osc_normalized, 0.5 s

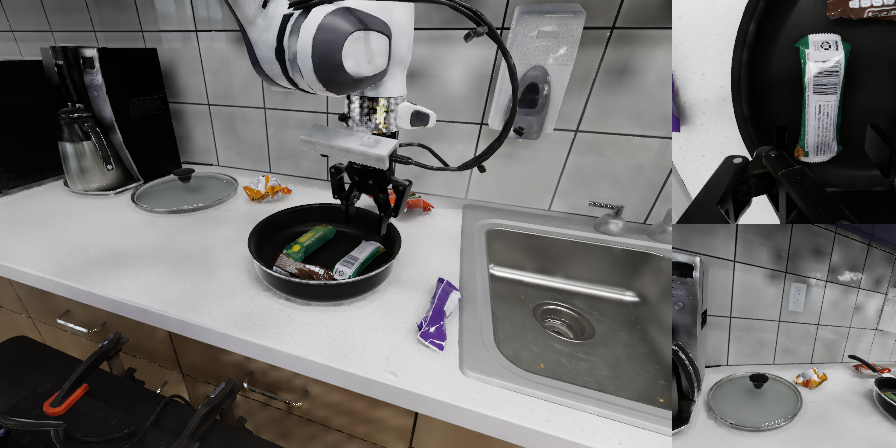R 502 -213 92, 2 2 -100, 24 97 2, 60. Camera 9 -335 362, 83 30 -47, 34 -94 1

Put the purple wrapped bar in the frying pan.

[-0.161, -0.346, 0.003, 0.007, 0.000, 0.055, -0.37]
